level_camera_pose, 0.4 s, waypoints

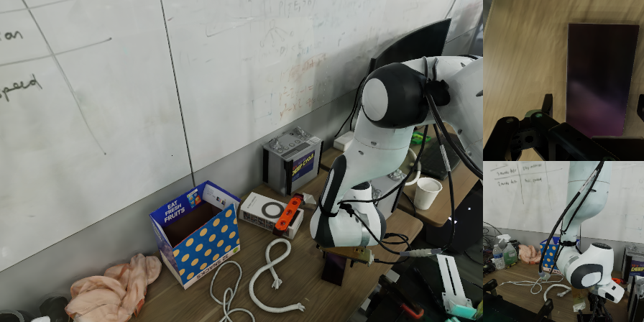R 290 867 599, 1 100 -1, -91 1 41, 85. Camera 888, -2 59 81, 100 4 0
R572717400501600499409501541085

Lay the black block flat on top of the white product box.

R572721402501600500410501543045
